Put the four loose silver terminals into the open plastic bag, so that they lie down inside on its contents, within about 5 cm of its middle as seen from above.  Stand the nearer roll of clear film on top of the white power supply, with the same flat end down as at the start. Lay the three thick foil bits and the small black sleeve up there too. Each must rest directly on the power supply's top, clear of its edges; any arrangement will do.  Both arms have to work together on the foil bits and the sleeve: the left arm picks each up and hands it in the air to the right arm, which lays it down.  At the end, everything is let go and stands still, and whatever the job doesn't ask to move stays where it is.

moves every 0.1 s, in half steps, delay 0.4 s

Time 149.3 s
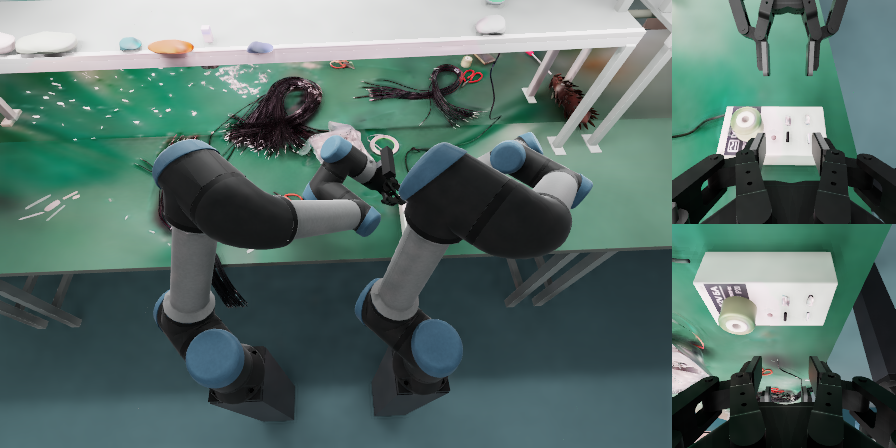C557 R573726416429570499501500400043 L549725415571571502502500400042

done
